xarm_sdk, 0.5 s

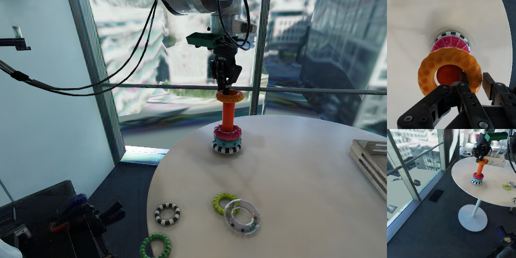R 688 43 208, 0 0 -100, 14 99 0, 25. Camera 204 -418 428, 53 70 -48, 78 -62 -3
arm.set_servo_cartesian([688.3, 42.5, 207.6, -179.9, -0.2, 171.9])
arm.set_gripper_position(246)

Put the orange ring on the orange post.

arm.set_servo_cartesian([687.8, 42.5, 205.3, -179.9, -0.2, 171.9])
arm.set_gripper_position(364)
